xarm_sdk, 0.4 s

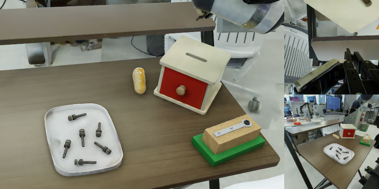R 783 -171 211, 64 8 -76, -12 99 0, 12. Camera -97 213 690, 74 -22 -63, -17 -98 15
arm.set_servo_cartesian([782.8, -171.0, 211.2, 179.7, 40.2, -173.4])
arm.set_gripper_position(119)

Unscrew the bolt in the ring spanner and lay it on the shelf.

arm.set_servo_cartesian([857.2, -157.1, 202.7, 180.1, 52.5, -173.5])
arm.set_gripper_position(4)
